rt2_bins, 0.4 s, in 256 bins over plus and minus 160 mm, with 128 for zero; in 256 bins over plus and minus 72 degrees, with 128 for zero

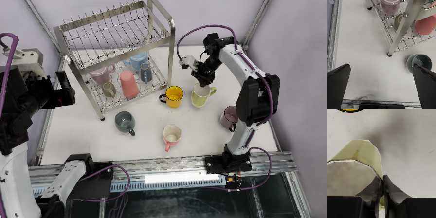R 352 -219 142, 8 34 -94, 96 -28 -2, 6. L 188 314 367, 85 4 -52, 4 -100 0, 90. Camera -155 -4 857, 47 -3 -88, -6 -100 0

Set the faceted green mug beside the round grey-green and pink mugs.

0 128 128 127 128 128 128 255 128 128 128 128 128 128 0
